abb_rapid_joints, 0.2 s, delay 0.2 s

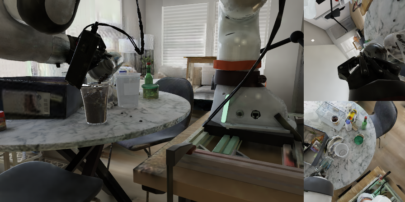R joints 16 33 31 -115 -52 61 104, 380 96 212, -8 -99 -11, 50 6 -87, 6. Camera -101 656 208, 48 -85 -20, -87 -49 0
MoveAbsJ [15.8,33.3,30.9,-115.2,-52.2,61.2,103.7], vmax, fine, tool0;
g_MoveTo 6.5;

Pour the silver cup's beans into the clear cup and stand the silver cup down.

MoveAbsJ [17.2,35.2,29.9,-113.7,-52.7,59.5,104.5], vmax, fine, tool0;
g_MoveTo 5.8;
